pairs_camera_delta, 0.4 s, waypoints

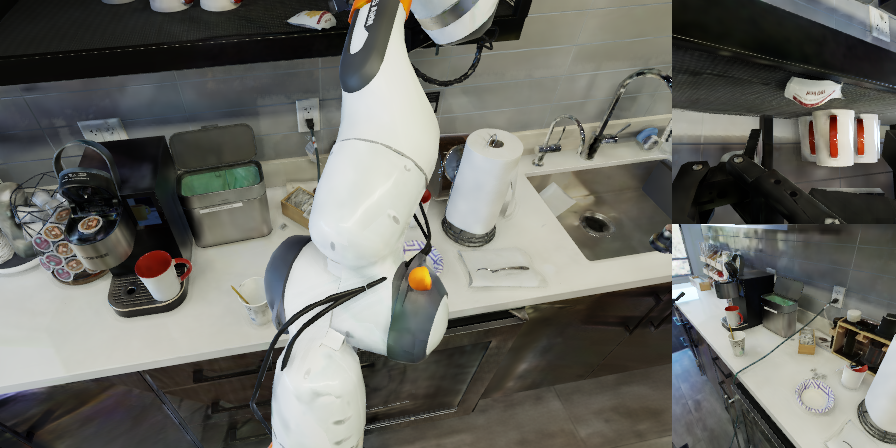R 25 -401 773, -60 -14 79, -74 49 -47, 87. Camera 1008, -1 -69 -73

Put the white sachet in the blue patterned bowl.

position x=-36 y=+6 z=+52 rotation rx=+3.0 ry=-4.1 rz=-0.9 grip=+1
